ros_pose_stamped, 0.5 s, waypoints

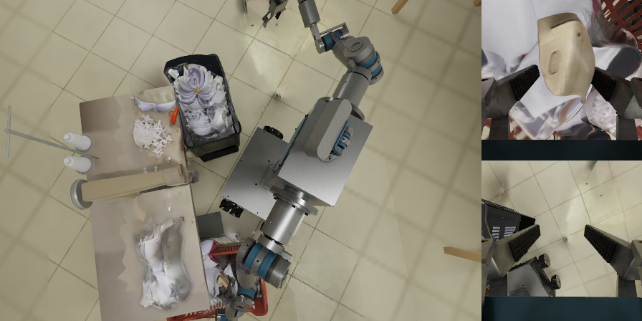R 483 -713 73, 19 -9 -98, -41 -91 0, 79. L -16 726 -303, 26 -5 -97, -18 -98 0, 76. Base. Camera 136 251 1394, 8 -14 -99, -87 -49 0
right_pose: {position: {x: 0.4827, y: -0.7129, z: 0.0729}, orientation: {x: 0.972, y: -0.211, z: 0.103, w: 0.021}}
right_gripper: {position: 0.0791}
left_pose: {position: {x: -0.0156, y: 0.7256, z: -0.3033}, orientation: {x: 0.987, y: -0.087, z: 0.131, w: 0.013}}
left_gripper: {position: 0.0762}
base: {forward: 0.0000, left: 0.0000, turn_left: 0.000}

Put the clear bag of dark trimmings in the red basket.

right_gripper: {position: 0.0809}
left_pose: {position: {x: -0.0152, y: 0.7277, z: -0.3107}, orientation: {x: 0.988, y: -0.088, z: 0.130, w: 0.013}}
left_gripper: {position: 0.0385}
base: {forward: -0.0004, left: -0.0002, turn_left: 0.000}
